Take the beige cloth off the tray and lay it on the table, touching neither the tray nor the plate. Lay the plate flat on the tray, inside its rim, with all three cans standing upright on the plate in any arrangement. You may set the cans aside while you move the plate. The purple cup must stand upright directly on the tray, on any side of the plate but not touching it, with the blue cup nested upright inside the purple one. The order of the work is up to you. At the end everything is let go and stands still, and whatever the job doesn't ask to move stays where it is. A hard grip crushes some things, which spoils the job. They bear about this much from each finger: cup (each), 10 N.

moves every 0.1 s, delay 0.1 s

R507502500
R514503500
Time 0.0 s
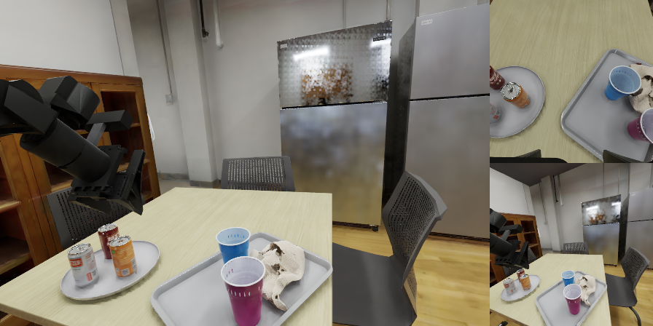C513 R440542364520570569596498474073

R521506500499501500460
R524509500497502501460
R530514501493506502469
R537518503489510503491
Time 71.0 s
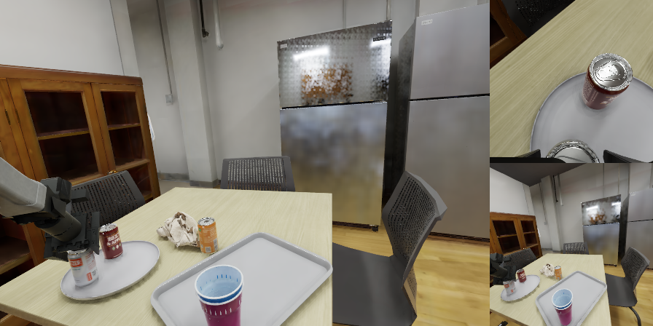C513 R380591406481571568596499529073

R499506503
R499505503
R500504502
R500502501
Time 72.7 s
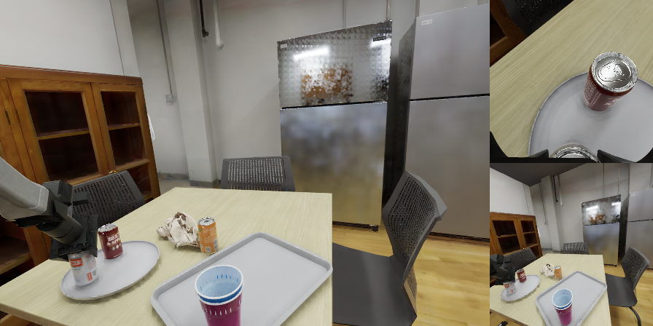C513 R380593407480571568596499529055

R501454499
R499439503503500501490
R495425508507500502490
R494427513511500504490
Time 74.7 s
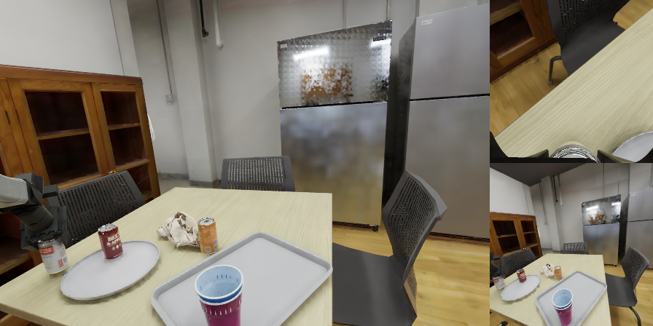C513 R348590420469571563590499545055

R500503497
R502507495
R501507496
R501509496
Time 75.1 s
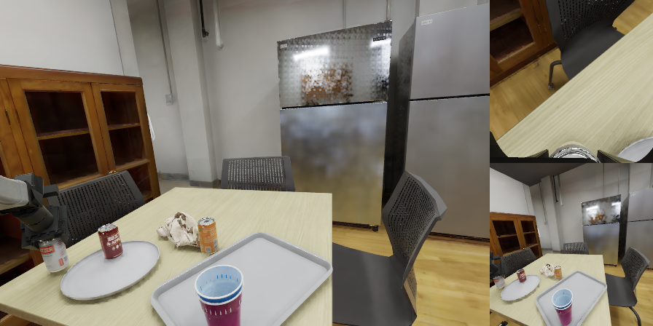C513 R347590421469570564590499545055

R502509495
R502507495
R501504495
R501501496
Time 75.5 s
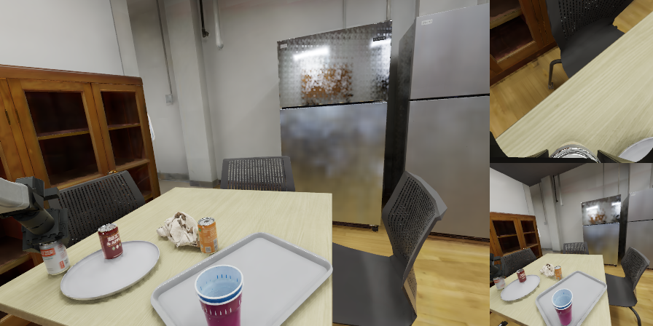C513 R347592421469570564590499545055

R501500497
R501500496
R501499497
R500497498
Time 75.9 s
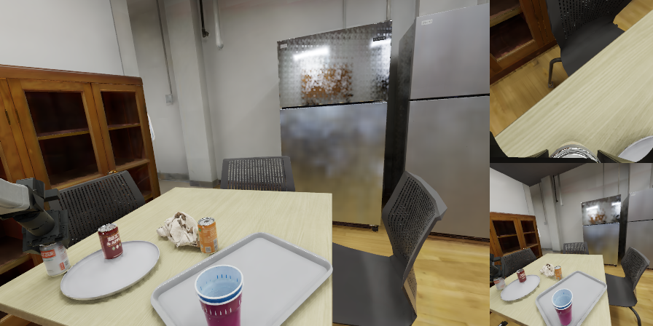C513 R348593421469570564590499545055

R500497498
R500496498
R500497498
R500497498
R500497498
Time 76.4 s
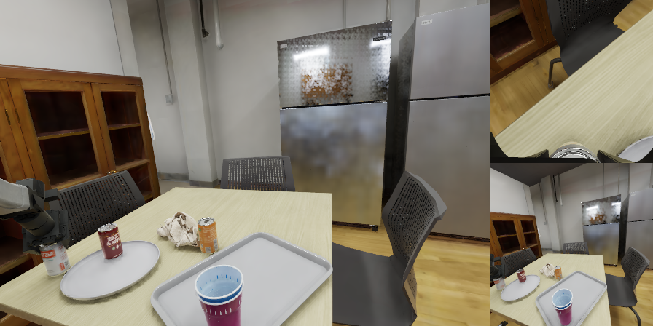C513 R348593421469570564590499545055

R500497498
R500497499
R500497499
R500497500
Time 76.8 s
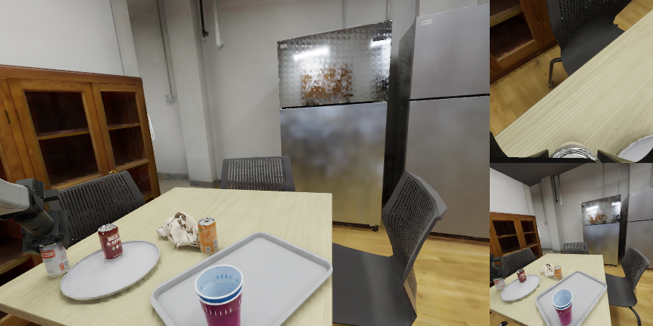C513 R348593420469570564589499545055

R500497500500500500520
R500497500500500500520
R500490500500500500515
R500482500
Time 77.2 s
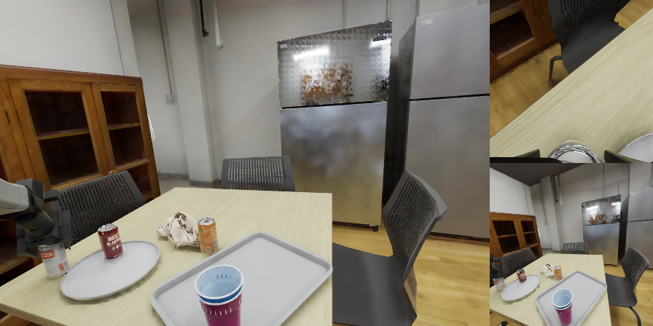C513 R348594419469572563589499545075

R502461499
R502440500504500502500
R500422501506500503500
R499412505508500504500
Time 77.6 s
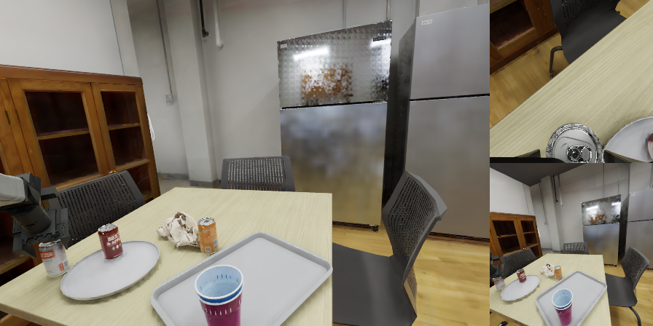C513 R350588414472576558589499545074

R510422507508502504500
R522437507508504504500
R535464508505507503500
R546484509502509501500
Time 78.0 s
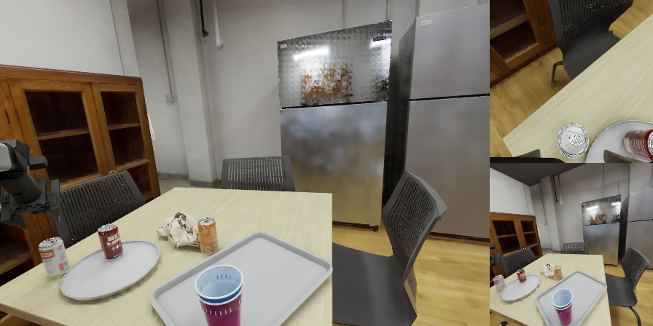C513 R352565413470571563590499544074

R553500509500511500500
R540507508499509500500
R537506507500508500500
R539502507501508500500
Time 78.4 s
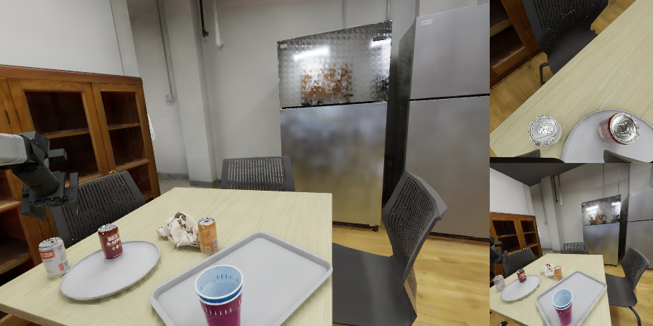C513 R366564414475571565593499536074

R545499507501509500500
R539497508502508501500
R537499511502508501500
R533503511502508500500
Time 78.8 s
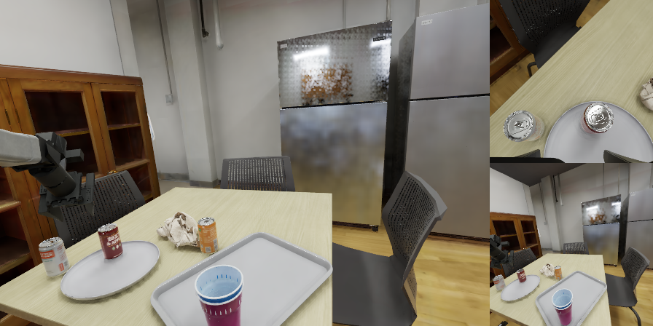C513 R378564415481571567596499529074

R530505510501507500500
R522508514501505500500
R513507517501504500500
R506509519
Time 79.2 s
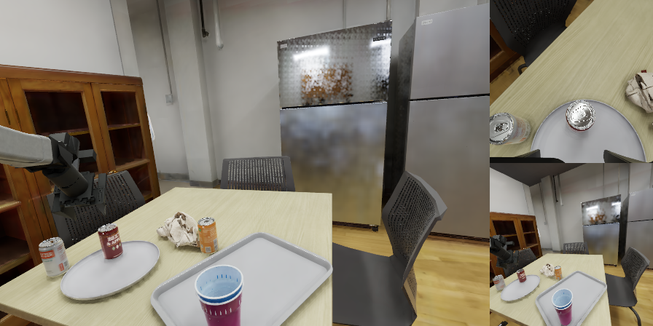C513 R385565417484571569597499524074

R503511520
R504516521
R505520517
R505521516
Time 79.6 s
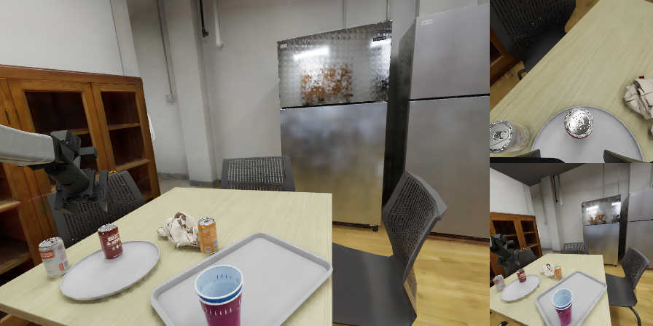C513 R384564420484569570597499523074

R505519517
R504517519
R504517518
R506518515
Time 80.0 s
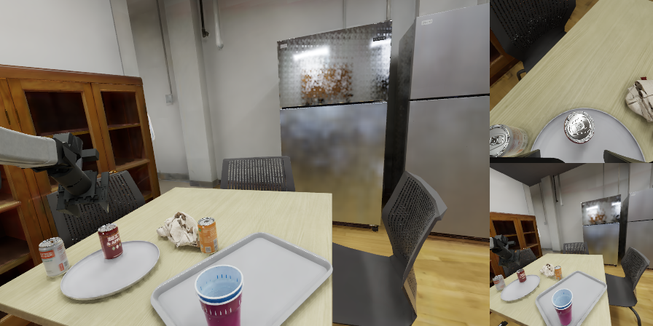C513 R384566422484569570597499523074

R506518512
R506517511
R506516511
R507515511
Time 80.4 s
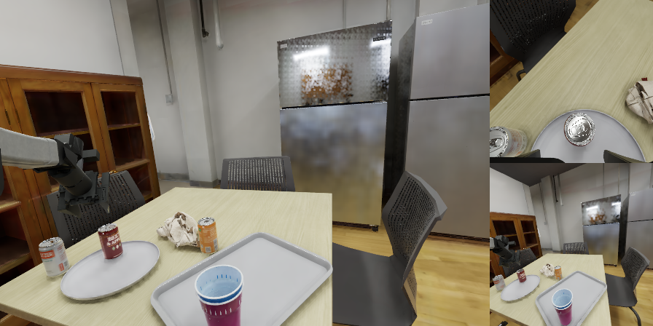C513 R383566422484569570597499523074

R507516510
R506515507
R505511505
R502503504
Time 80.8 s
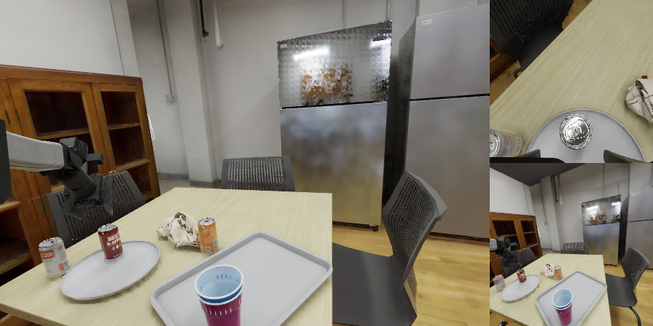C513 R385570424485571569598499522074

R500498502
R500496501
R500498500
hold
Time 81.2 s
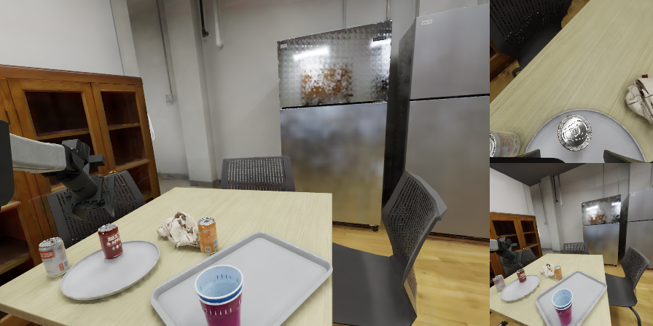C513 R385571425485571569598499522074

R500498500
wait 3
R499504502
R499509504
R498523510
R498537514
R499539510497500500500
